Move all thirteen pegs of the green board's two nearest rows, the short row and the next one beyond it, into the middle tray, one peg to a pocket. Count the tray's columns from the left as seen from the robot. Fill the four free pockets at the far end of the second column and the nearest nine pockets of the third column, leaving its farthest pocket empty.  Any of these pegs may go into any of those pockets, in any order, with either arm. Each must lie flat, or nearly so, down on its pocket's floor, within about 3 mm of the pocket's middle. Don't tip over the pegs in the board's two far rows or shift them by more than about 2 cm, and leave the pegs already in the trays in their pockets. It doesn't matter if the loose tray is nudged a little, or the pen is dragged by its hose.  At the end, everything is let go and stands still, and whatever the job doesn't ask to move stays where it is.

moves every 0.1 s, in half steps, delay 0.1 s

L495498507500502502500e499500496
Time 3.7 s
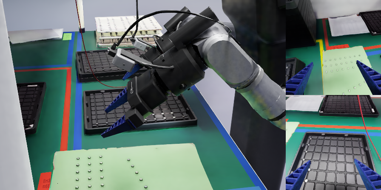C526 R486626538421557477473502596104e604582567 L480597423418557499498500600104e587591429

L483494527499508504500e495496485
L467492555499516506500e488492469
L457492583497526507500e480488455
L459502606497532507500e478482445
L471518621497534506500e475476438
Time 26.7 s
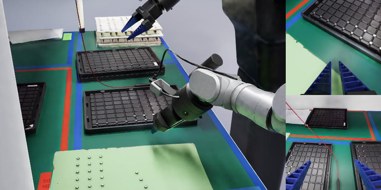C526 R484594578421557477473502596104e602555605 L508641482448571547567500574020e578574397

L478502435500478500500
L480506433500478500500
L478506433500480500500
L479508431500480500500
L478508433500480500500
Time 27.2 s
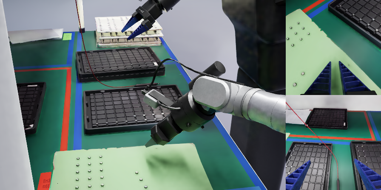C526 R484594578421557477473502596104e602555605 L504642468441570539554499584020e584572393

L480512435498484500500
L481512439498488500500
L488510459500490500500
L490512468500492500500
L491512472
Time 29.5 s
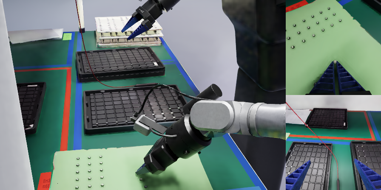C526 R484594578421557477473502596104e602555605 L497649447435571529541500591007e587569390

L500500500500500500494
L500500500500500500494
L500500500500500500494
L500494500
L500488502
L503480515500502500494
L505474527500504500494
L509472549502510500494
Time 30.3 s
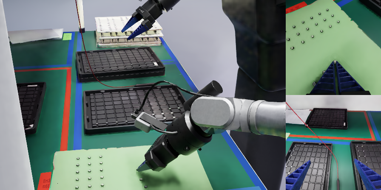C526 R484594578421557477473502596104e602555605 L498647450436571530543500590007e587569390

L514474564502514500494
L515478572500516500494
L514482574500518500493
L514484574502520500493
L517488572502520500493
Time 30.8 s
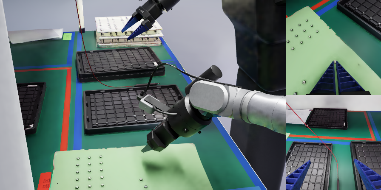C526 R484594578421557477473502596104e602555605 L502642467441571539555500583007e582571393

L517488572500522500493
L517490572500524500493
L515490572502524500493
L517494571500522500493
L515496570500522500493
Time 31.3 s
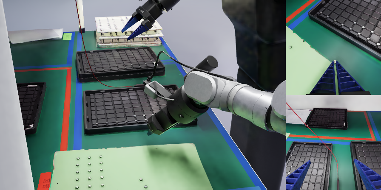C526 R484594578421557477473502596104e602555605 L506640485450571551571500570007e574573397

L517498571500524500493
L513500568500524500493
L515500570500522500493
L515500568500522502493
L517502569500522500493
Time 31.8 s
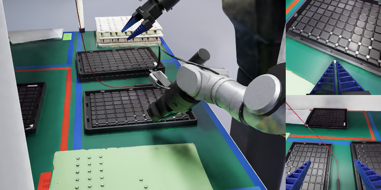C526 R484594578421557477473502596104e602555605 L510640502461570559583500555007e565575404

L513502568500520500493
L513502568500518500493
L516506564500516500493
L513508558498512500493
L508506540498508500493
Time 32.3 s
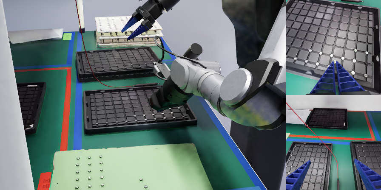C526 R484594578421557477473502596104e602555605 L514641519471570565591500541007e556577414

L506506532500506500493
L505508527500506500493
L507506528
L504504519500504500493
L504506513
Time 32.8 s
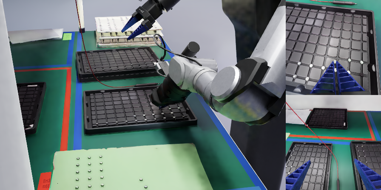C526 R484594578421557477473502596104e602555605 L516642528474570567593500536007e554579421

L500506510
L502506513
L502506511
L501508506
L502512502
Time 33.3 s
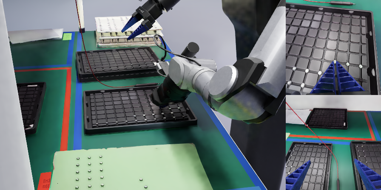C526 R484594578421557477473502596104e602555605 L517644531475570567594500535007e553579424

L500510500
L500504500
L500500500
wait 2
L500502500500500500506
L500504498
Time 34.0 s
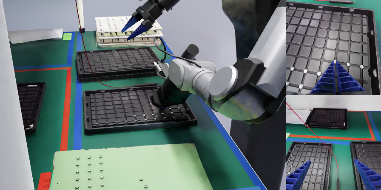C526 R484594578421557477473502596104e602555605 L517645531475570567594500535007e554580425

hold
hold
hold
hold
L500502498498498500514
L500502498498498500505
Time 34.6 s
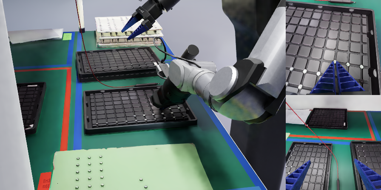C526 R484594578421557477473502596104e602555605 L517646530475570566593500536011e554580425

L500498502
hold
hold
hold
hold
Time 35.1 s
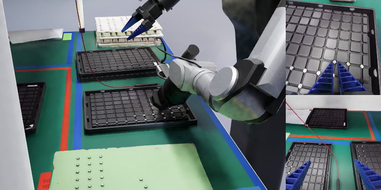C526 R484594578421557477473502596104e602555605 L517646530475571566593500536013e554580424

L500494498
L500488498
L496484481
L492482466502496500500
L488484447500490500508
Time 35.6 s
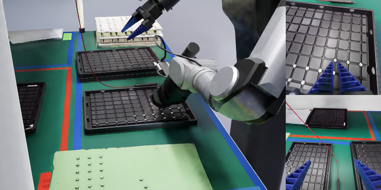C526 R484594578421557477473502596104e602555605 L516643527474571566593500537013e555579421

L490486437500486500508
L489490431500484502505
L491492433500484500500
L491494433500482498500
L487494430500480500500
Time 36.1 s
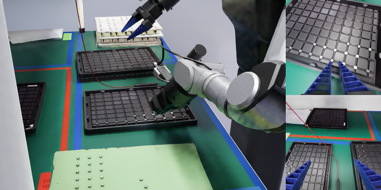C526 R484594578421557477473502596104e602555605 L513641510465571561586500550020e562577409

L489498431500480500500
L489498431500478500500
L489498431502478500500
L491498431500478500500
L489500431500476500500
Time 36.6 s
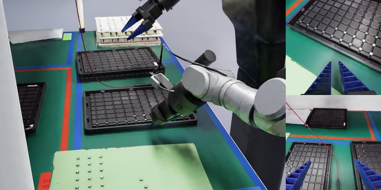C526 R484594578421557477473502596104e602555605 L509640492453571553575500566020e572575400

L489500431500476500500
L489502431500478500500
L489502431500478500500
L489502431500476500500
L489504431500478500500
